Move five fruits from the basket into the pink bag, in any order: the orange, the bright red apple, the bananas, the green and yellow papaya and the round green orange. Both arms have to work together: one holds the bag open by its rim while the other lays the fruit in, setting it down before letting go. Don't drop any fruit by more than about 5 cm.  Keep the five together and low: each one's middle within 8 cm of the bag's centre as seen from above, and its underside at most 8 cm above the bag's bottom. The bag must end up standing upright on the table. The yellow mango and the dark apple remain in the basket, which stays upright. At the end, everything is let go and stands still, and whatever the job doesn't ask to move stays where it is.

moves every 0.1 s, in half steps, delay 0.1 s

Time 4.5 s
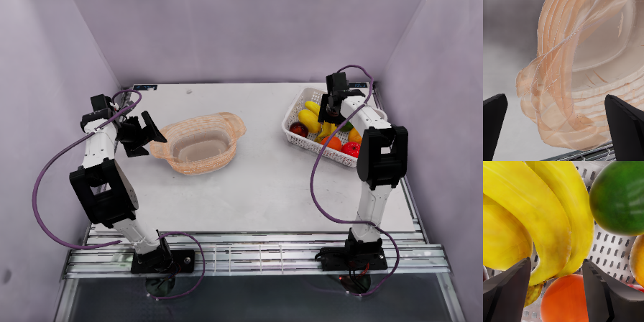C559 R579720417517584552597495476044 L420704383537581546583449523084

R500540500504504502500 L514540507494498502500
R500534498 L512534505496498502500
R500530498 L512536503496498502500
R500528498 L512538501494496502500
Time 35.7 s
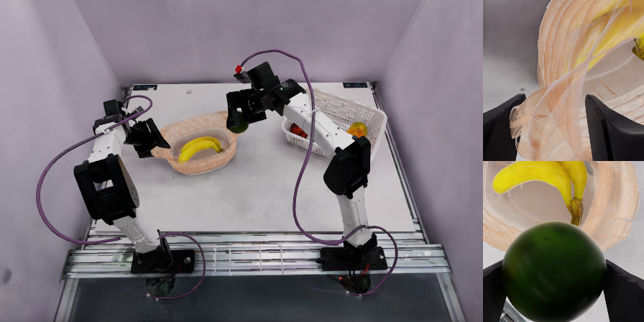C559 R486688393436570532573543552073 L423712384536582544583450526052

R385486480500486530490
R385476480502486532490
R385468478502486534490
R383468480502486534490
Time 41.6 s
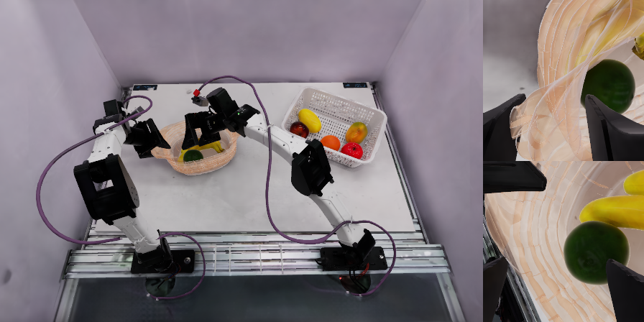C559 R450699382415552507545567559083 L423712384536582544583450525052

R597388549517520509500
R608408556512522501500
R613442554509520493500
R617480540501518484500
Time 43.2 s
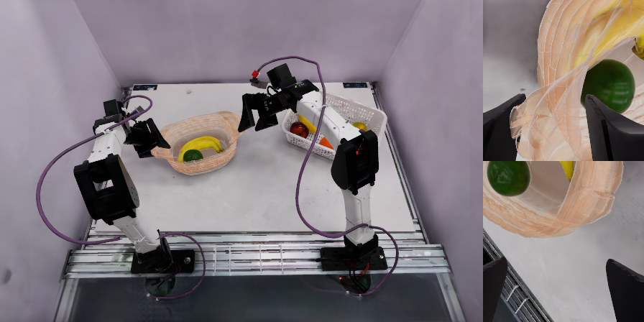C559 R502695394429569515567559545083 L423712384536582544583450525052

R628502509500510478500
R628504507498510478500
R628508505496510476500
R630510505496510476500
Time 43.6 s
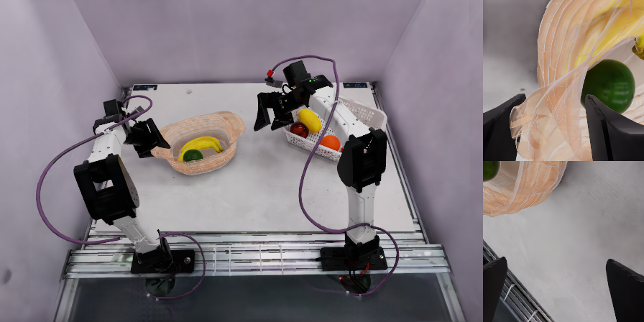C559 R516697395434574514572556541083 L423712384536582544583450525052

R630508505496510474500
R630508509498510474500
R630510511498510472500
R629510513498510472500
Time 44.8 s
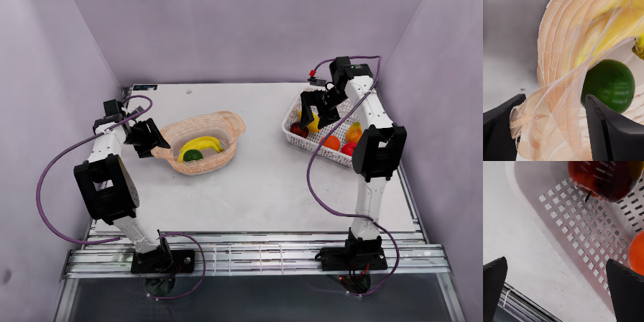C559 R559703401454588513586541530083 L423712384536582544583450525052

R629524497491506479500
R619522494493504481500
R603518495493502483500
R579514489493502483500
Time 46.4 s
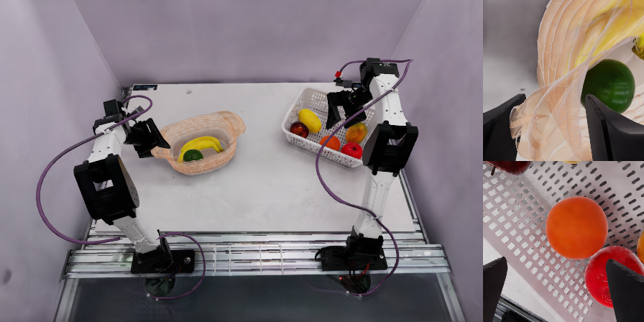C559 R579707404458590513588537529083 L423712385536582544583450525052

R543506485491506487500
R543506485493506487500
R537506485493504489500
R527504488495504492500
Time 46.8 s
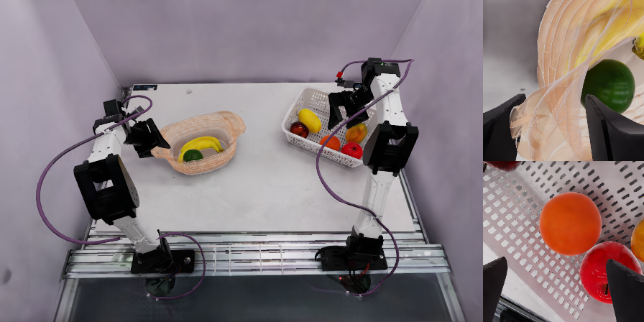C559 R583708403461591512590535527083 L423712385536582544583450525052

R513502491496500496500
R500500496
R496498498
R496498502
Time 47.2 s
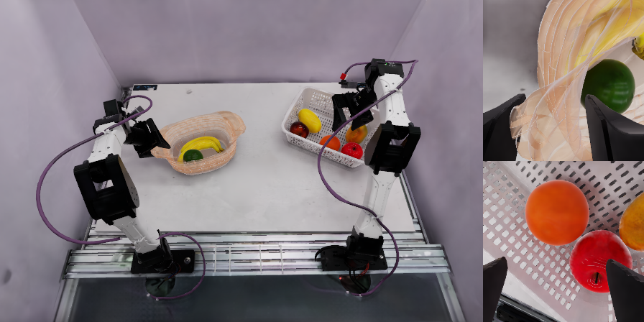C559 R585708402463592511591533526083 L423712385536582544583450525052

R496498502
R496498502
R496498502
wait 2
R488526497494502502500
R478554492488502501500
R471578488486502503500
R469584490490502501500
R470566500
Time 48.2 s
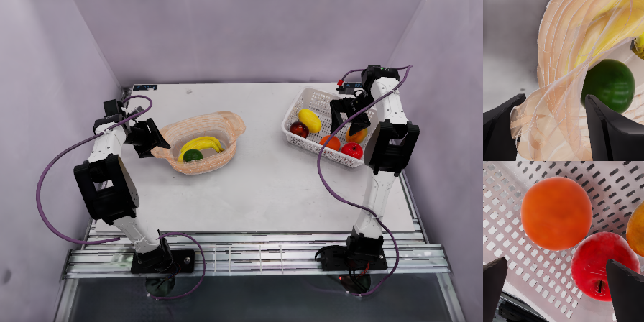C559 R583717398462593503590536523083 L423712385536582544583450525052

R475548508
R481532515508504499500
R483524513508504499500
R483516509508504499500
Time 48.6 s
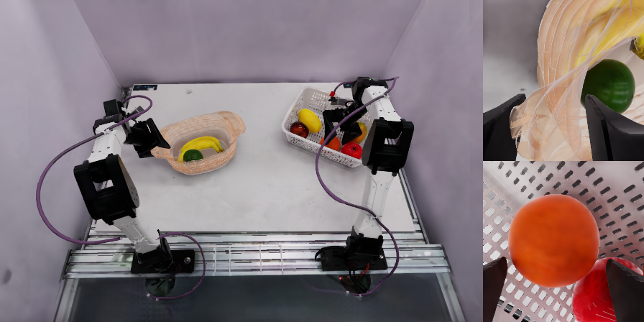C559 R580726398462593501590537523083 L423712385536582544583450525052

R483512507508502499500
R486508505506502498500
R489498507508502499500
R489496507508502499500
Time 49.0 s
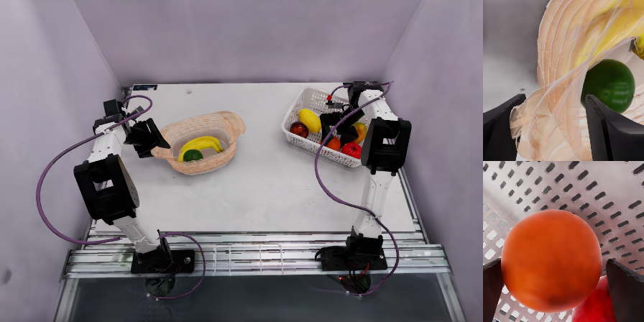C559 R579730398462592502590537523083 L423712385536582544583450525052

R490500503506502498500
R490502503506502498500
R492498503506502498500
R492492505506502498500
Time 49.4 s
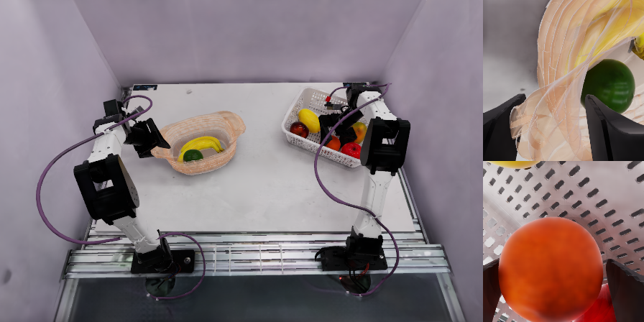C559 R578732398462592501590537523083 L423712385536582544583450525052

R494488506506502498500
R494488504506502498500
R494488504506502498500
R494488504506502498500
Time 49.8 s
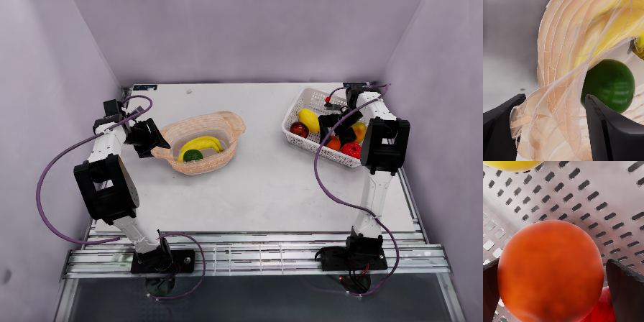C559 R578732398462592502590537523083 L423712385536582544583450525052

R496486504506502498500
R498484504
R500488502
R500496500
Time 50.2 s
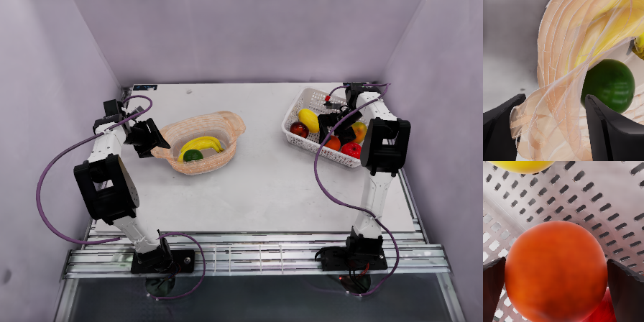C559 R577730399462592506590536523083 L423712385536582544583450525052

R500504496
R500506496
R500506496
hold
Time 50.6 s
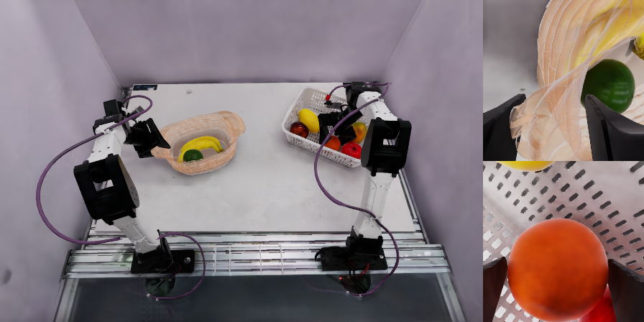C559 R577730398462593505591536523083 L423712385536582544583450525052

hold
R500502498498500500460
R500502498498500500460
R500502498498500500460
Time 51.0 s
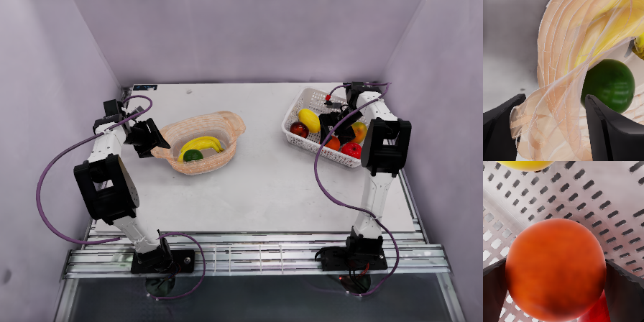C559 R577730398463593505591535523073 L423712385536582544583450525052

R500502500498500500460
R500502500498500500460
R500502500500500500460
hold
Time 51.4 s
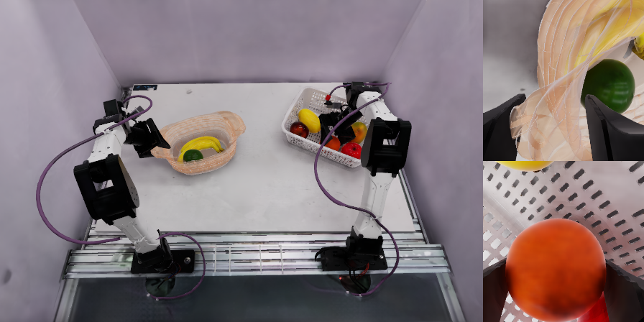C559 R577730398463593505591535523073 L423712385536582544583450525052

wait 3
R494454500
R490408499502502500490
R474366502508502501490
R458344501512504503490
R437342490514506503490
R423342485516508505490
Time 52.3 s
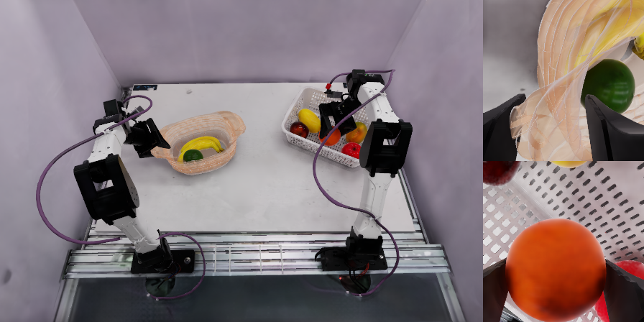C559 R571710401463592511591534525073 L423712385536582544583450525052

R415368484518510507490
R415394488517512509490
R416426492519516509490
R416446498521518511490
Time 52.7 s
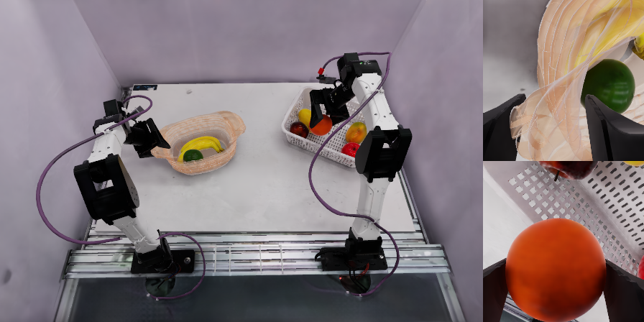C559 R559697399461591517591534525073 L423712385536582544583450525052

R413462506523518512490
R413468516527518512490
R412470526529518510490
R412472528531518510490
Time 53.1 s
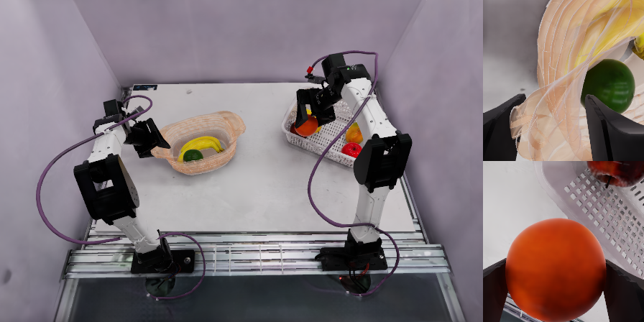C559 R543695396459588525591536522073 L423712385536582544583450525052

R410470530531518512490
R412468530533518512490
R412464532533518512490
R412464532535518512490
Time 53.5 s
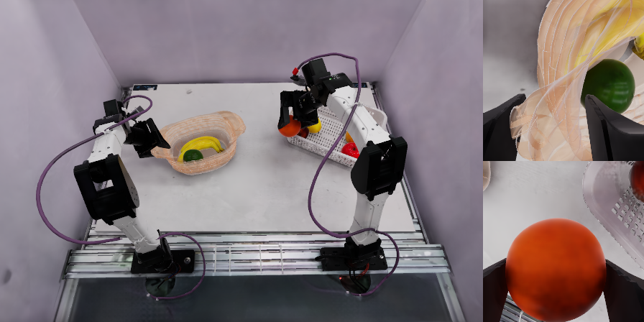C559 R531695395459585533591536521073 L423712385536582544583450525052

R412462532535520514490
R412462530535520514490
R412458532535520514490
R411454534535520516490
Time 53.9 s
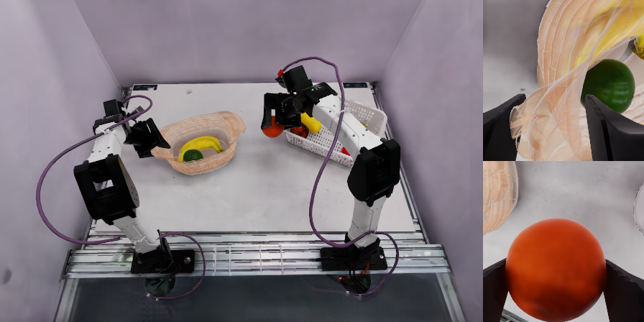C559 R517694395458580543591536520073 L423712385536582544583450525052

R411454534535520516490
R412458532535520516490
R412462532533520516490
R410468532531520514490
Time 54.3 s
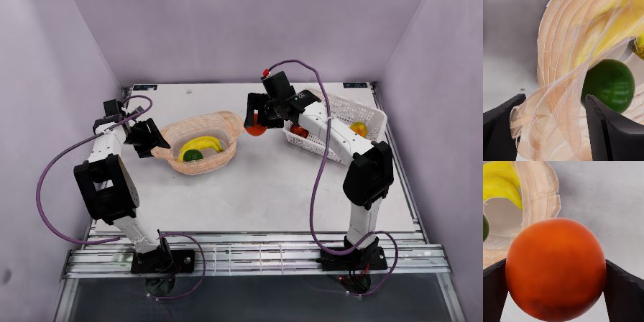C559 R502690395457572554590538521073 L423712385536582544583450525052

R409474534531520514490
R407480538529520514490
R405476542531520516490
R403464543533522518490
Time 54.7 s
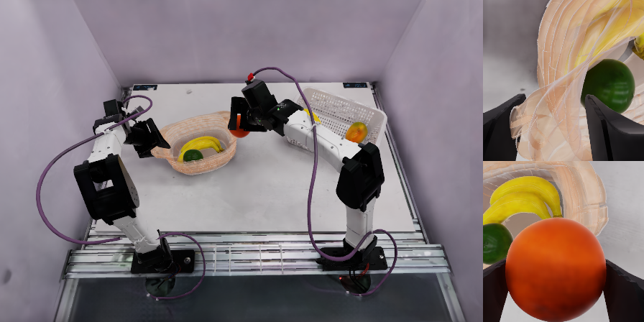C559 R489692394458567561590538520073 L423712385536582544583450525052

R403452543535522520490
R399452539535520520490
R401456537533520520490
R405458538533522518490
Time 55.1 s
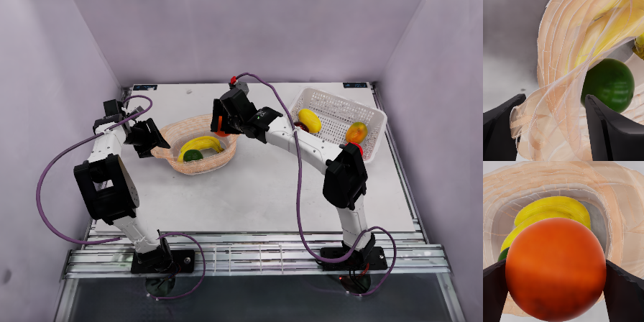C559 R474690395459558570590540520073 L423712385536582544583450525052

R405462538535522520490
R407464536535524520490
R413482534531522514490
R418494532525522510490
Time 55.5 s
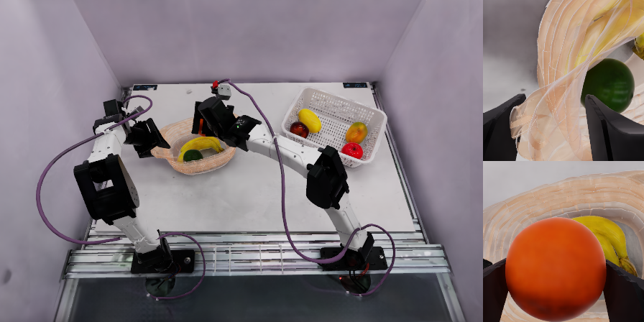C559 R460691396461549578589540520073 L423712385536582544583450525052

R444520532514520501490
R470544528505518492490
R498568524497516484490
R511574521497514484490
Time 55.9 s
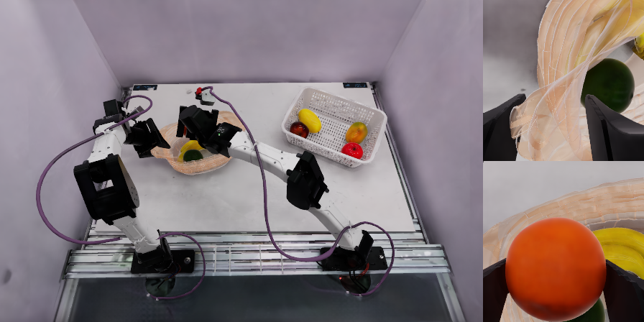C559 R451697397465547581591537517073 L423712385536582544583450525052

R511556517499512488490
R507546517502510494490
R505540516504508498490
R503542516506508500490
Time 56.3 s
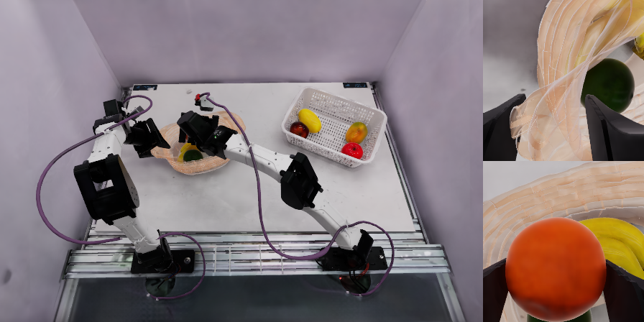C559 R453705398470552580594532514073 L423712385536582544583450525052

R501544516506508502490
R497526518508508507490
R493510520509508509490
R493506520511506509490
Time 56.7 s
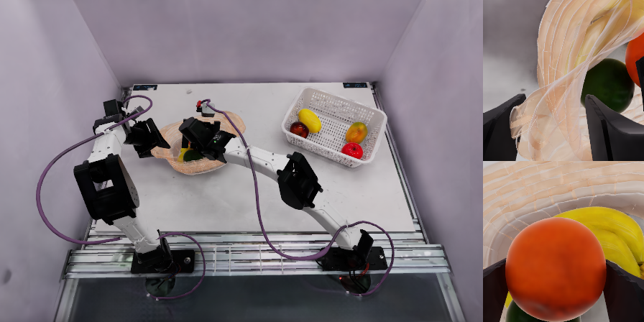C559 R453712397472554579595530513073 L423712385536582544583450525052

R495510518509506509490
R497518516510506507490
R497512514508504505490
R497508510506504504490
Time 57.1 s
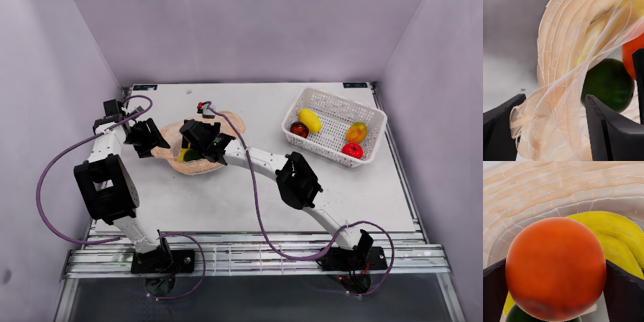C559 R453714398473551581594531512073 L423712385536582544583450525052

R497504508
R497504508
R497504508504502504514
R497504508504502504512
